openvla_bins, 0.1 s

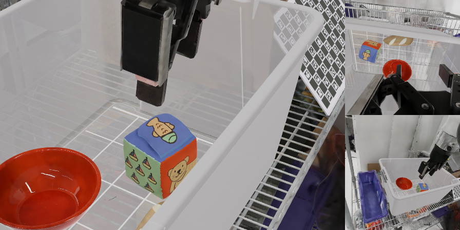R -3 -36 440, -12 72 69, -39 60 -70, 67. Camera 576, 0 -80 -59

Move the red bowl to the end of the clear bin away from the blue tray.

123 129 132 127 125 127 196
